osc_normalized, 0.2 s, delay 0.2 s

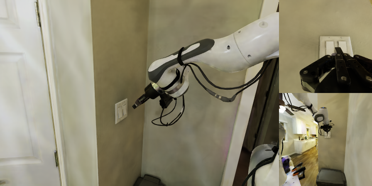R 596 53 373, 61 35 -71, -49 87 0, 0. Camera -43 476 651, 79 -56 -26, -57 -82 3

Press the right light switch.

[0.073, 0.018, -0.110, -0.002, 0.000, -0.011, 1.00]
